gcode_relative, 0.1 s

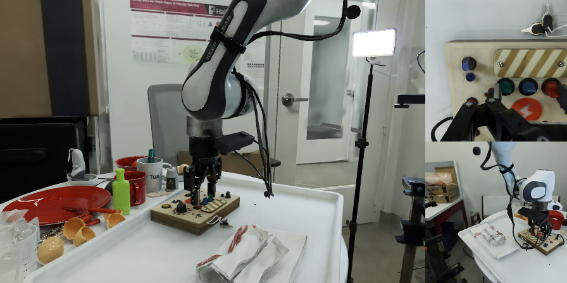R 642 -140 48, 1 1 -100, 17 99 1, 69. Camera 351 487 328, 38 -90 -18, -92 -39 1

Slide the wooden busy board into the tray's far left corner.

G91 G1 X1.7 Y16.8 Z0.0 A-0.1 B-0.1 C0.6 S28.8
